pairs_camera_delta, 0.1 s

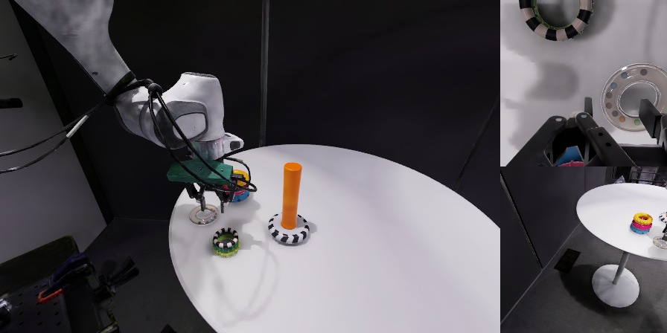R -103 115 607, 0 88 48, -99 -7 11, 53. Camera 428, -2 -88 -48

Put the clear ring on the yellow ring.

position x=+1 y=+9 z=+4 rotation rx=-0.4 ry=+1.3 rz=-0.5
